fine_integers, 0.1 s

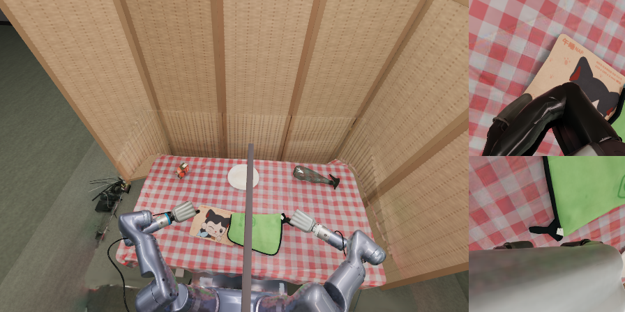R 392 -270 148, 24 11 -96, 38 90 20, 34, tips -6 93 116, -20 122 143, -26 79 95, -37 81 73, -56 79 71. L 392 272 151, 22 -12 -97, 38 -90 20, 34, tips 14 91 118, 31 123 139, 29 79 81, 42 79 68, 57 78 57. Camera -57 18 1232, 62 4 -79, 8 -100 1
39243,-27002,14839,5997,28553,2405,3362,-580,9272,11586,-2037,12186,14259,-2559,7912,9454,-3708,8108,7304,-5628,7940,7131,39179,27165,15099,28999,6036,2875,3384,1415,9090,11815,3104,12274,13860,2870,7892,8068,4180,7869,6767,5707,7776,5678

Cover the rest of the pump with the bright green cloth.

done
